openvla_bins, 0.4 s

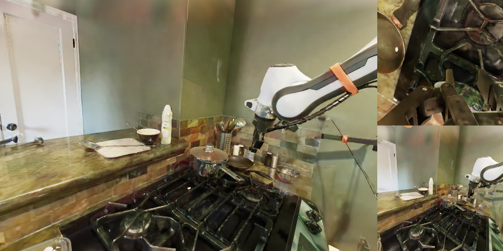R 282 96 698, -6 84 54, -31 50 -81, 31. Camera 439, 7 -98 -19

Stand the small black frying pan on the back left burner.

168 122 177 139 124 113 92
